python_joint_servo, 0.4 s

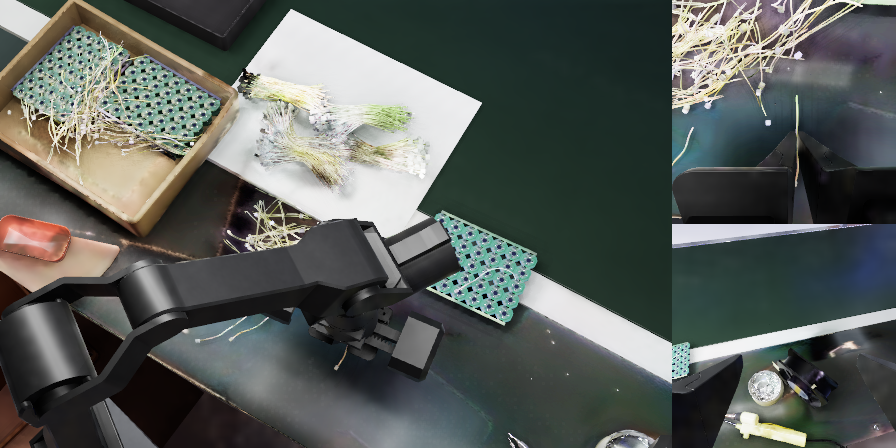R joints 0 69 73 -43 1 0, 354 -232 284, 78 -1 -63, -1 -100 1, 86. L joints -20 99 64 -51 -3 -39, 298 132 42, 8 3 -100, 33 -94 0, 0. Camera 76 -55 975, 30 28 -91, 69 -73 0
right.servo_j([0.002, 1.208, 1.277, -0.747, 0.012, 0.001])
right.gripper.move(0.086)
left.servo_j([-0.347, 1.732, 1.123, -0.893, -0.061, -0.682])
left.gripper.move(0.000)

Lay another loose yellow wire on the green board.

left.servo_j([-0.344, 1.710, 1.168, -0.954, -0.058, -0.681])
